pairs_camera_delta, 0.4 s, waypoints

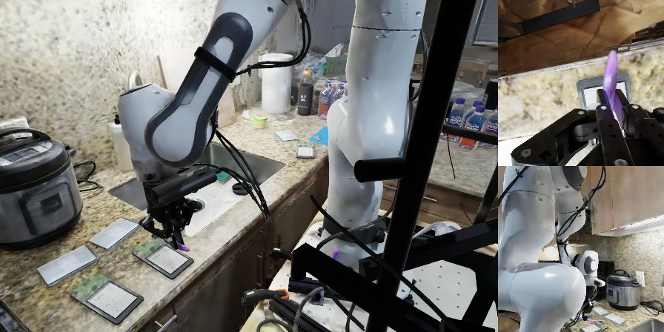R -162 170 738, 13 92 38, -72 35 -59, 12. Camera 577, 0 -88 -47

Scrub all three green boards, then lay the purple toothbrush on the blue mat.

position x=-3 y=+19 z=+10 rotation rx=+0.0 ry=-0.5 rz=-0.1 grip=-11
